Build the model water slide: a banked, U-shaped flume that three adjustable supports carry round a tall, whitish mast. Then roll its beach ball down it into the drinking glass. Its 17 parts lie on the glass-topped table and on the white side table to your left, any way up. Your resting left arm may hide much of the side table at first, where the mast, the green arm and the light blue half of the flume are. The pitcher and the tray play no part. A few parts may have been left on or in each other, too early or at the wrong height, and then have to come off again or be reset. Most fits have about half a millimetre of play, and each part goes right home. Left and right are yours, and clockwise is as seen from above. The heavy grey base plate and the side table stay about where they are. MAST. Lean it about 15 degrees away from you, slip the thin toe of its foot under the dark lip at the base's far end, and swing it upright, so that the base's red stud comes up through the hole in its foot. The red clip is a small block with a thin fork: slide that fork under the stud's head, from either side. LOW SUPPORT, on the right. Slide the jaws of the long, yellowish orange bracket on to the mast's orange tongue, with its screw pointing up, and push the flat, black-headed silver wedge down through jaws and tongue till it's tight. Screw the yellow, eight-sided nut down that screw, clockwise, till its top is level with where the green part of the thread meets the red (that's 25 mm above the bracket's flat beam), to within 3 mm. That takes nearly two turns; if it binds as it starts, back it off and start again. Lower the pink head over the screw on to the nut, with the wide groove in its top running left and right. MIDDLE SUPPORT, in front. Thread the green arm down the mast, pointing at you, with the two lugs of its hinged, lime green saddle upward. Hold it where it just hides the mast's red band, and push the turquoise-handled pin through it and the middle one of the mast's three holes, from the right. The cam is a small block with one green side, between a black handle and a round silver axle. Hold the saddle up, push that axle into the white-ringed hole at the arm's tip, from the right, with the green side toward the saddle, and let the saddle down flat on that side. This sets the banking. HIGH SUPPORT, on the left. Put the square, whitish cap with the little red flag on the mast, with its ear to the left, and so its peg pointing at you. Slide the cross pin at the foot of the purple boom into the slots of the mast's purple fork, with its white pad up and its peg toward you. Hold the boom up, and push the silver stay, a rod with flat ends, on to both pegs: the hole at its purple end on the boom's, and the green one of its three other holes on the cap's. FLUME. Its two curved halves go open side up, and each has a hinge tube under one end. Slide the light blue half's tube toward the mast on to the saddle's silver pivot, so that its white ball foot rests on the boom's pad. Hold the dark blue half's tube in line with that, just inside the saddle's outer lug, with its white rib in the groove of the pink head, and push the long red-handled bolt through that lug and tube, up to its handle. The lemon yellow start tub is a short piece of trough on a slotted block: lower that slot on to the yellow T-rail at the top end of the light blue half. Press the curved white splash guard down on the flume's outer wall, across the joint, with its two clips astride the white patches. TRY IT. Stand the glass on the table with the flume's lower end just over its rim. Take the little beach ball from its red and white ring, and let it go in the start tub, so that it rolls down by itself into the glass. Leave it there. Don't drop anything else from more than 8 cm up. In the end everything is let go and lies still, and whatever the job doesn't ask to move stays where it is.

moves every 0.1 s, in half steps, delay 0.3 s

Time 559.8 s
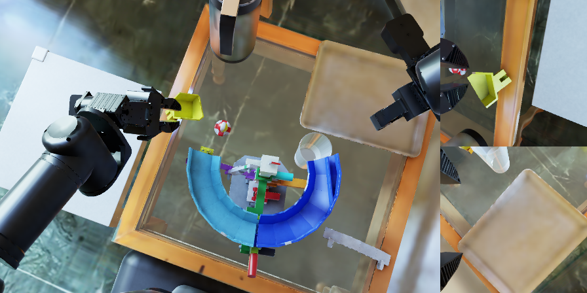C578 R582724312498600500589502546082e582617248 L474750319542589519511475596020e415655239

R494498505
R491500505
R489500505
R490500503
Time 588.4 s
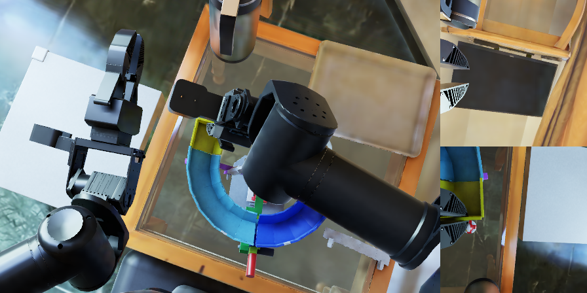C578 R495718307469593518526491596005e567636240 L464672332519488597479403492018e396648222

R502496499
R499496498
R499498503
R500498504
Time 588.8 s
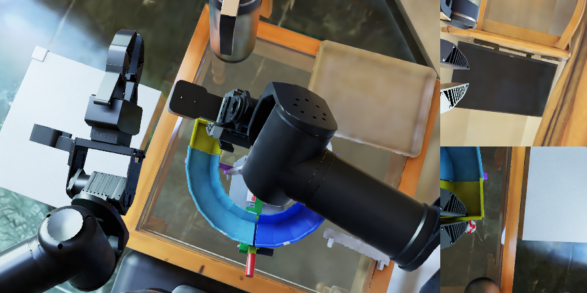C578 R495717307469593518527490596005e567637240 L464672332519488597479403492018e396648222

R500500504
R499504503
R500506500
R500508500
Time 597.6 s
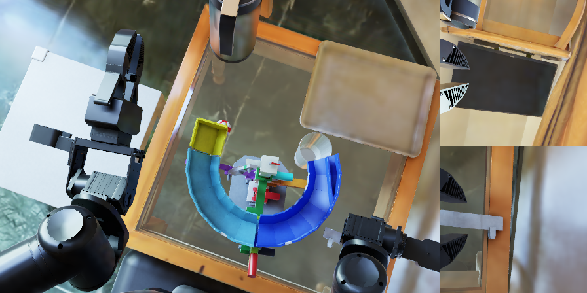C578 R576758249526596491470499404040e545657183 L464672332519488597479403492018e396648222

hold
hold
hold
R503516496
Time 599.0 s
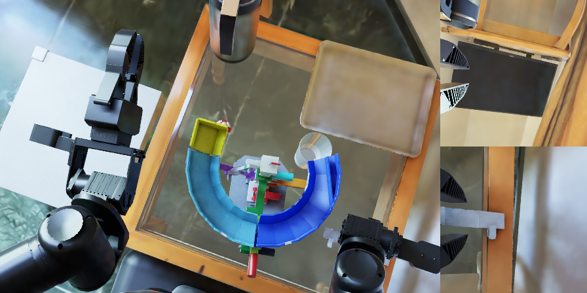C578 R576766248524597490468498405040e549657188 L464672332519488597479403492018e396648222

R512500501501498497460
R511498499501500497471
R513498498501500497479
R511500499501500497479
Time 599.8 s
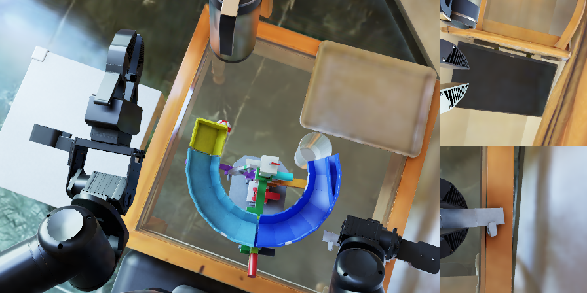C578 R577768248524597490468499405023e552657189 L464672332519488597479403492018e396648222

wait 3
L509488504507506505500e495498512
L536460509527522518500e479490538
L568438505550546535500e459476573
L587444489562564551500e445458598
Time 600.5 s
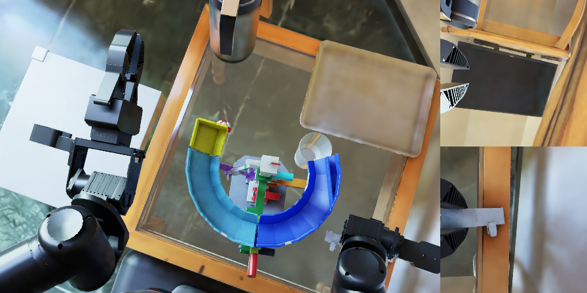C578 R578768248525596490468498405023e553656190 L465671332520487597479403491018e395647224

L579480466565574565500e438438611
L546532449561580574500e438420606
L493578452550574580500e442408593
L440600470536560578500e452408572
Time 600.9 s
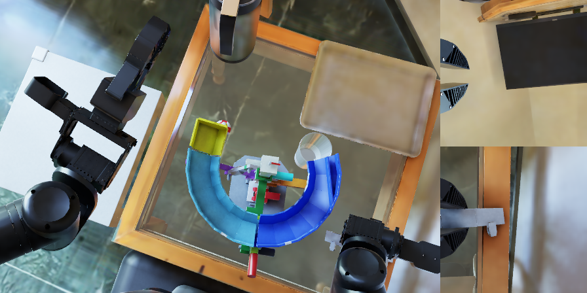C578 R578768248525596490468498405023e553656190 L480660330559466573497409459018e387641238

L416592485521544563500e462422549
L430558500511524539500e478450527
L469524500504508516500e491480509
L495506498
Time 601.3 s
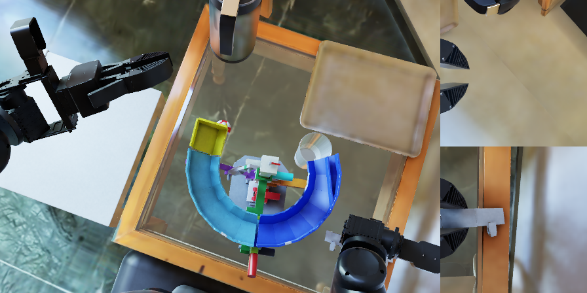C578 R578768248525596490468498405023e553656190 L477675320597494523513431429018e376625255

hold
hold
hold
R498470496
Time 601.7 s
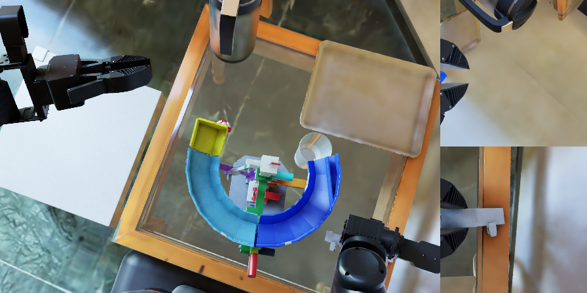C578 R578768248525596490468498405023e553656189 L470680320599505516516435426018e374620258

R497442495
R505434531508498498490
R506436569514494497490
R509436592519492497490e532496515
R510438598521492496490e535494525
R512438602521492496490
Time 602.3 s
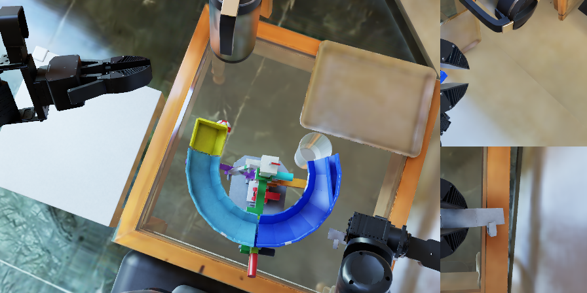C578 R578758251525597492469501405023e555656185 L470680320599505516516435426018e374620258

R505440601521492498490
R510438598521494496490
R510436598521494496490
R507432600521492496490
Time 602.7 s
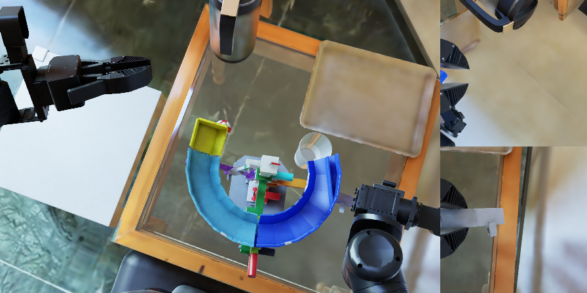C578 R579745271527596507475514404023e560655190 L470681320599505516516435426018e374620258

R504430599521492496490e523492540
R502426596521492496490e525490539
R505422592520490494490
R500420588521490496490
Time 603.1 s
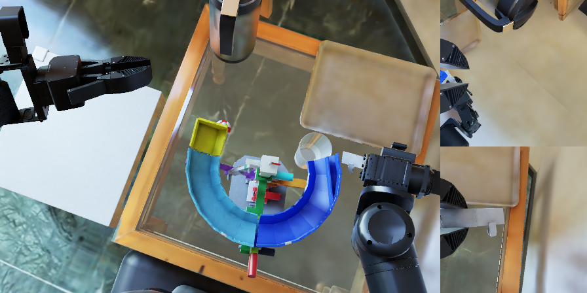C578 R581732290528593522480528406023e563654196 L470681320599505516516435426018e374620258

R499416586522492495490
R499414581521492496490
R496410581521492496490
R490408577520490494490
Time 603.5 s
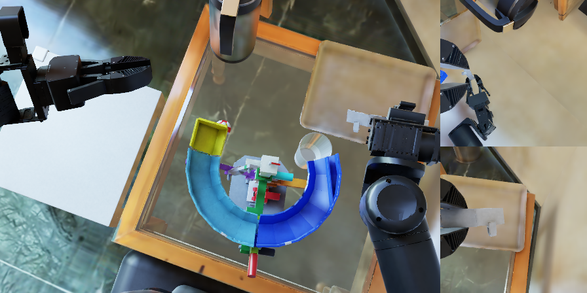C578 R581717309529589536487541410023e566653204 L470681320599505516516435426018e374620258

R483410576520488494490e517484538
R461416574519482493490e515484537
R454418569517480489490
R441442551512478489490
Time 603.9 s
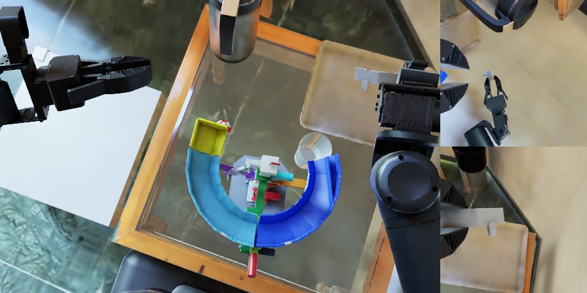C578 R580699324529582550494553416023e569651210 L470681320599505516516435426018e374620258

R432462535508478489490
R425474525506478490490
R451480518504486495490
R448486513502486495490
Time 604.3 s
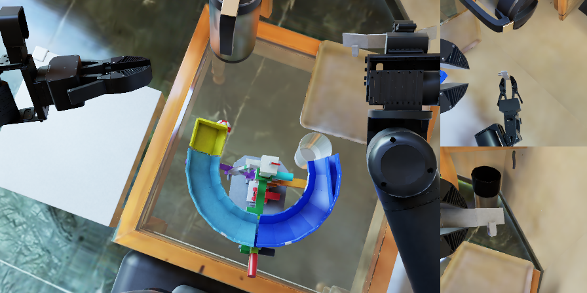C578 R571686336528574561511561421023e570648216 L470681320599505516516435426018e374620258

R434488511502482490490e500494518
R415490510502478490490e498494519
R447492507501486493490
R453496504501486493490
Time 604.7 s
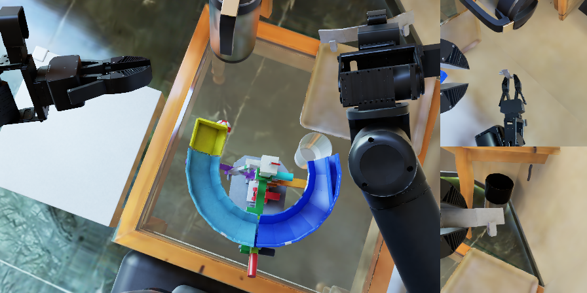C578 R560683339525571565524561424023e570648219 L470681320599505516516435426018e374620258

R435496504500482491490
R418496502499478489490
R445494502501486493490
R448496500501486493490
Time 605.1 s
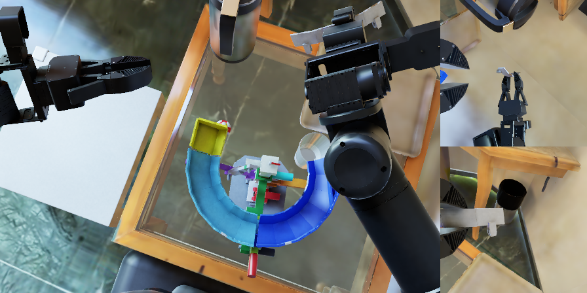C578 R549682340522570568537559428023e569647221 L470681320599505516516435426018e374620258

R432494499502482490490e498494517
R415494497502478490490e493492522
R447494498501486493490
R449494497501486493490
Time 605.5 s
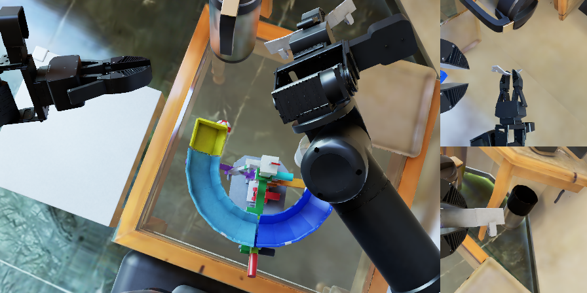C578 R537682340518569570549555433023e567647223 L470681320599505516516435426018e374620258

R433492496503480489490
R417492491503478487490
R419492488503478487490
R419490488503478487490
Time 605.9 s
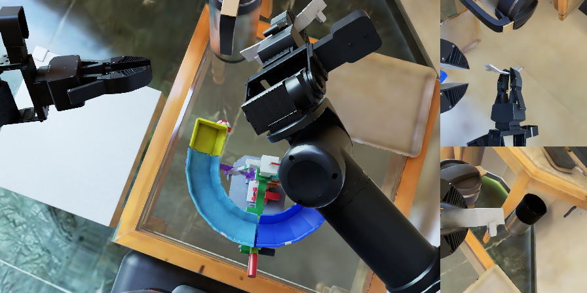C578 R526681339515567572561551440023e567646226 L470681320599505516516435426018e374620258

R423492486503478487490
R423490486504478487490e488490524
R426492484504480487490e489488526
R429490485503480489490
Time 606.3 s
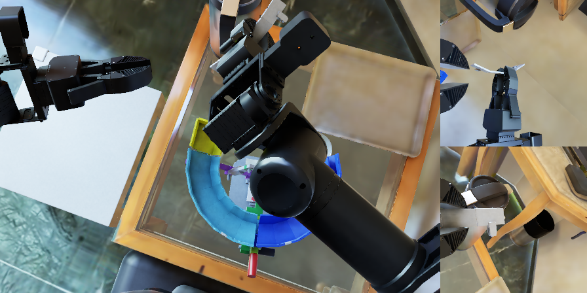C578 R511681336511565575574545451023e563645229 L470681320599505516516435426018e374620258

R452494491501486493490
R461492493502490495490
R461492493504490494490
R458494492502490495490
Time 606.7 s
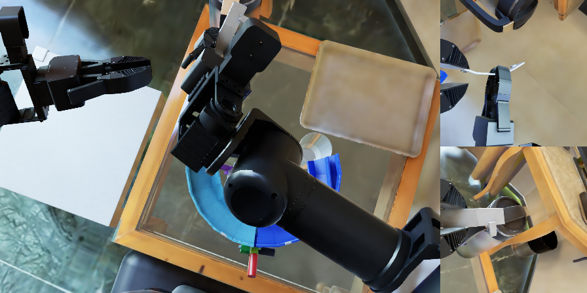C578 R498680333506563577584538462023e561644233 L470681320599505516516435426018e374620258

R468494494503492496490
R471492497503492496490
R475496495501494497490
R476492497502494499490
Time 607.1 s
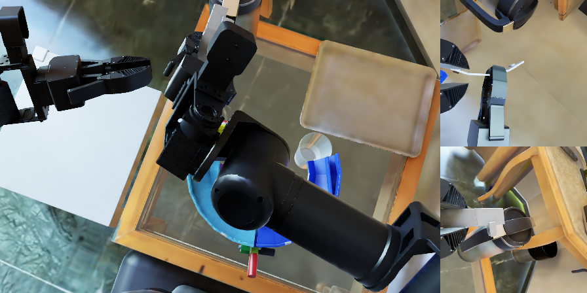C578 R492680331504562578588534468023e559643235 L470681320599505516516435426018e374620258

R478494496e497492513
R477494498502494499490e497490515
R479494498501494497490
R483496498
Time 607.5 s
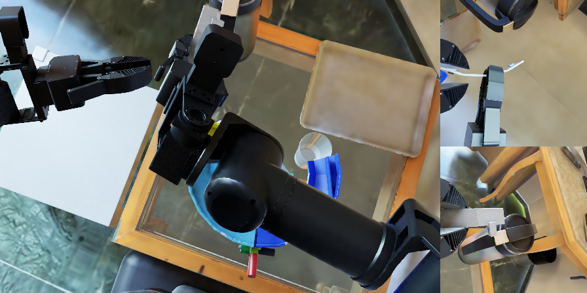C578 R489680331503562579590532471023e558643236 L470681320599505516516435426018e374620258

R488496499
R491496500
R491496500
R491496500
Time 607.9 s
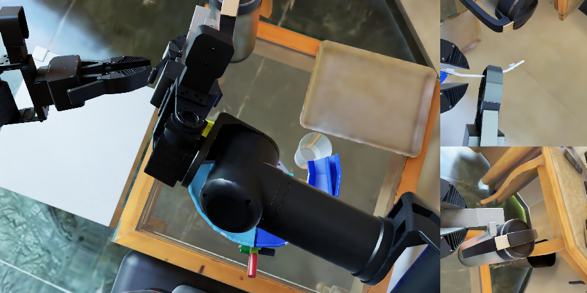C578 R487679330502561579591531474023e558642237 L470681320599505516516435426018e374620258

R491496500
R495496498
R497498499
hold
hold
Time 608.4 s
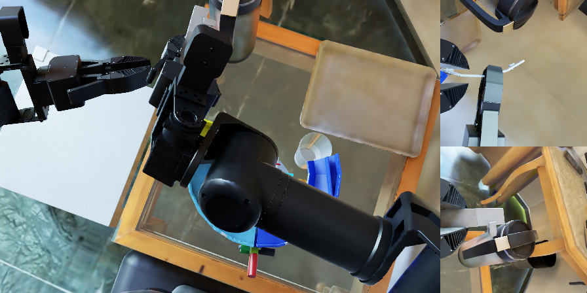C578 R486679330502561579591531474023e558642237 L470681320599505516516435426018e374620258

hold
L517500502499500503493
L532502506499500503493
L537496506500502500494
L524498503
L518498504
L519500502
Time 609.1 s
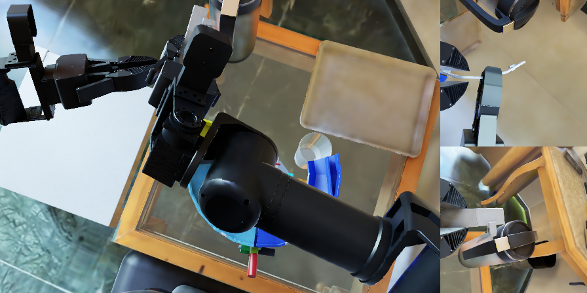C578 R486679330502561579591531474023e558642237 L474681320598507516517435426013e375620259

L519500502
L513500503
L513500503
L514500502
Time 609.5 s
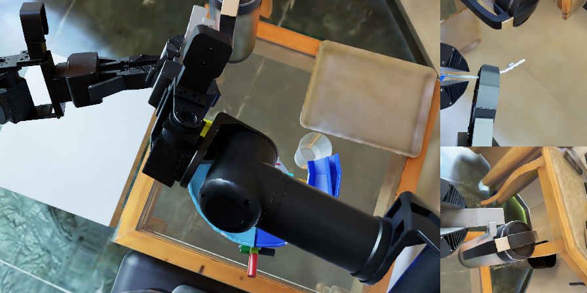C578 R486679330502561579591531474023e558642237 L478681321598507516517435426011e376622259

L517500502
L514500502
L508498503500500500488
L503500501500500500488
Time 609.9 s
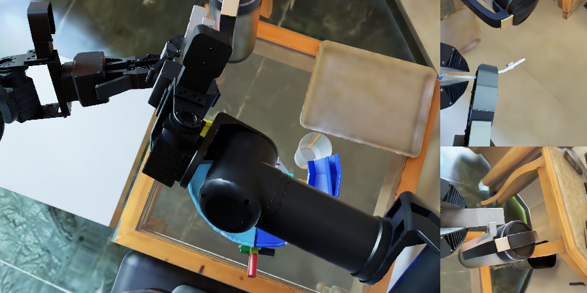C578 R486679330501561579591531474023e558642237 L480681321598507516517434426011e377623260

L503498501500500500494
hold
hold
hold
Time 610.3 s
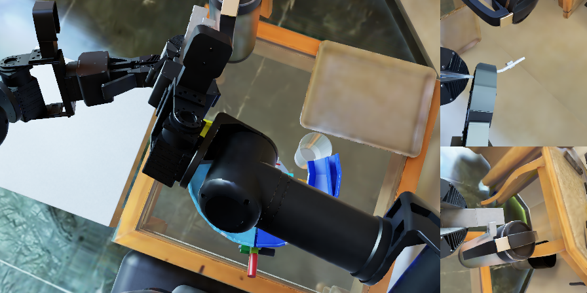C578 R486679330502561579591531474023e558642237 L482681321599507516517434426003e378624260

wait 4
R498500501500500500519
R498500501500500500519
R497500499500500500516
R503502501500500500506
R504502500
R504500500
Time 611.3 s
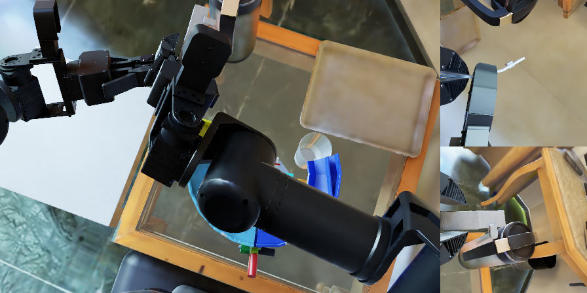C578 R486679330501561579591532474036e558642238 L482681322598507516517435426003e378624260

R504502500
R505502502
R505488484
R504474464
R499468455
R498468456
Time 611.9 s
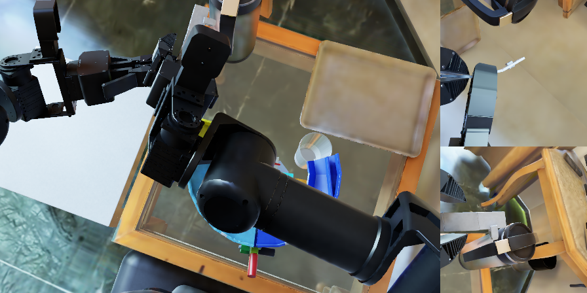C578 R486678330501561579591532474040e558642237 L482681321598507516517434426003e378624260

R499480476
R498492492
hold
hold
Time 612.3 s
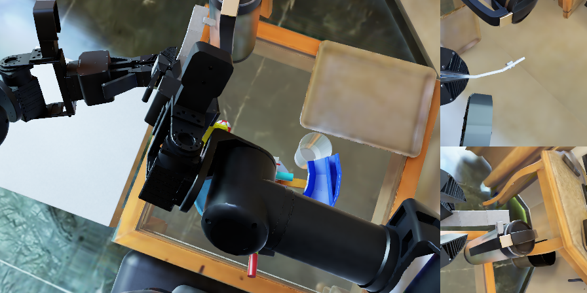C578 R486672322501561579591532474040e561642235 L482681321598507516517434426003e378624260

R499498498e498502496
R495488496499498503500e496510488
R490472494499496507500e492518475
R490456494499494512500e490526463
R498450492500494513500e486530451
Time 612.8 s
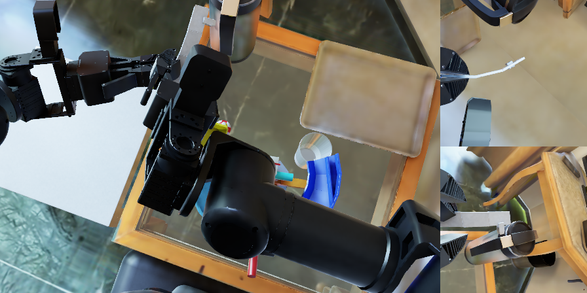C578 R485672321501561579591532475040e561643234 L482681321598507516517434426003e378624260

R517442494503496514500e484534443
R537444492502498513500e482534435
R562452493505500509500e481532429
R580462490505504504500e481528424
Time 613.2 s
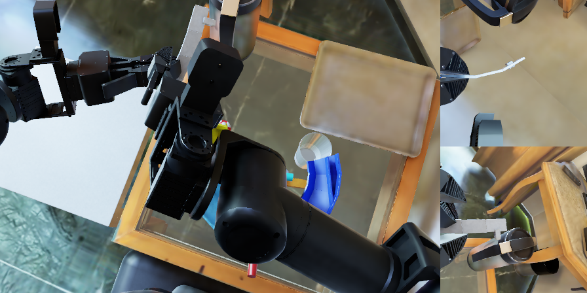C578 R485664319493562578590537479040e559648226 L482681321598507516517434426003e378624260

R596478482502506499500e482522426
R601488477502508495500e483518428
R599498474500510491500e484514434
R585504472498508492500e485508445
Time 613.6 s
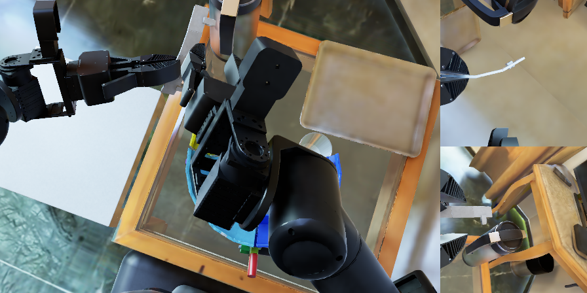C578 R499656316491560579590539480040e556654212 L482681321598507516517434426003e378624260

R566504475499506494500e489506456
R542502485e491502473
R515498494e495502491
R503496501
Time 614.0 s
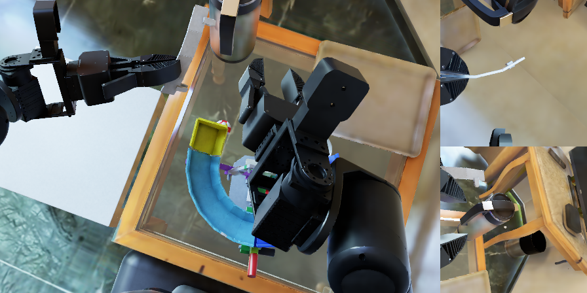C578 R518657311500561579591533475040e554656200 L482681321598507516517434426003e378624260

R496496502
R498496501
R498496501
R498496501
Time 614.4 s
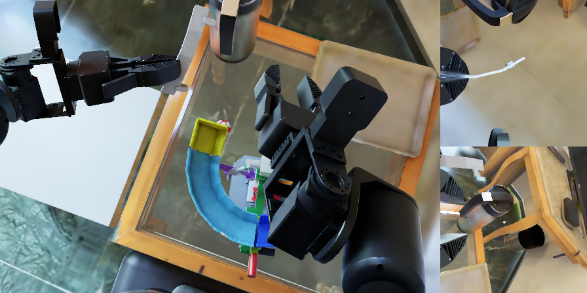C578 R521657309501561579591532474040e553657196 L482681321598507516517434426003e378624260

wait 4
L512506476506506512497
L524512451512514523497
L530510440514518527497
L529510442515518528497
L531508442515518528497
L531508442514518527497
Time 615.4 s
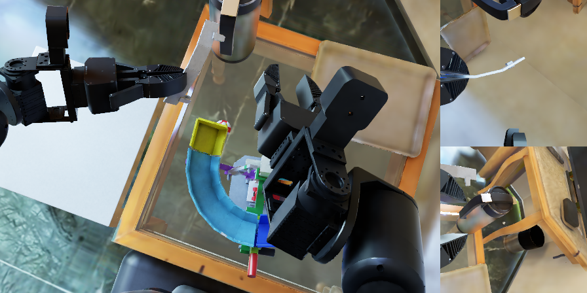C578 R521657309501561579591532474040e553657196 L485683315598518511519441422003e376621260

L531506442514518527497
L531508442515518528497
L531506442514518527497
L531508442514518527497
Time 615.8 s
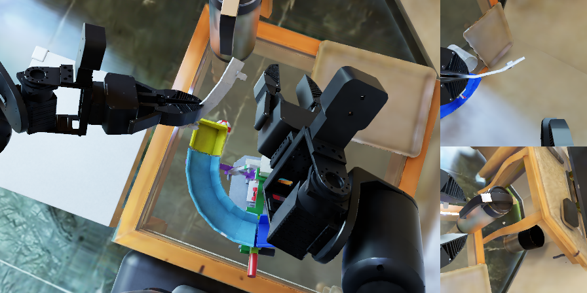C578 R521657309501561579591532474040e553657196 L491687304593538502521454414003e374616262

L530512440516520526497
L531510437516522523497
L526516437518522522497
L526518437518522522497
